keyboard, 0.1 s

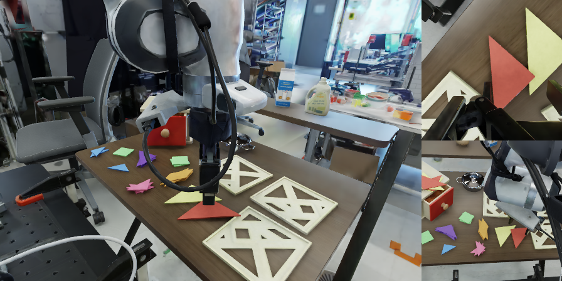R 6 273 379, 1 100 -1, -2 1 100, 68. Camera 318, 2 41 91, 100 -4 0

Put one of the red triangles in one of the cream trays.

> x1
